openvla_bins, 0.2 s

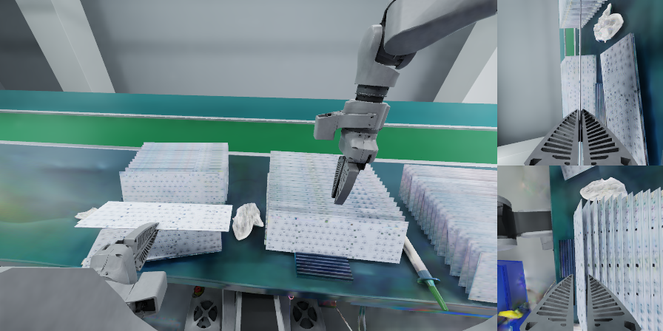R 231 80 518, -8 91 42, 15 -40 90, 22. L -234 153 493, 0 -31 95, -3 95 31, 3. Base. Camera 568, 0 -81 -59

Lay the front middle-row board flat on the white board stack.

133 126 132 133 125 119 50 114 141 137 109 112 110 0 128 128 128
